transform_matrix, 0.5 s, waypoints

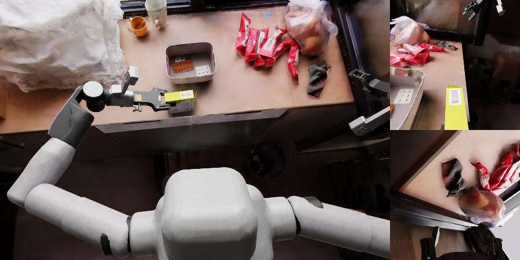R 369 -523 203, 63 -1 -77, 53 73 42, 70. L 420 87 78, 1 -93 -36, -99 -5 12, 34. Camera 75 34 906, 26 -3 -97, -10 -99 0
right matrix: -0.563 0.532 0.632 0.369 0.680 0.733 -0.011 -0.523 -0.470 0.423 -0.775 0.203; gripper: 0.070
left matrix: 0.127 -0.992 0.007 0.420 -0.356 -0.052 -0.933 0.087 0.926 0.116 -0.360 0.078; gripper: 0.034

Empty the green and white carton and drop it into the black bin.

right matrix: -0.563 0.532 0.632 0.369 0.679 0.734 -0.012 -0.523 -0.470 0.422 -0.775 0.203
left matrix: 0.423 -0.905 0.041 0.426 -0.443 -0.246 -0.862 0.093 0.791 0.347 -0.505 0.089; gripper: 0.031
